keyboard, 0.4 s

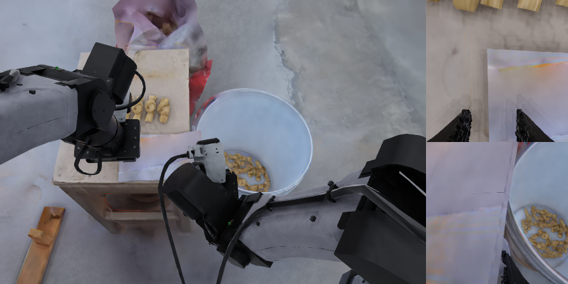R 17 570 225, -15 70 70, 98 0 21, 9. L -143 526 252, -1 98 20, 100 0 6, 36. Camera 553, 6 88 47, 100 -7 0

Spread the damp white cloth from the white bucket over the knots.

R> x9 L> f10 x1
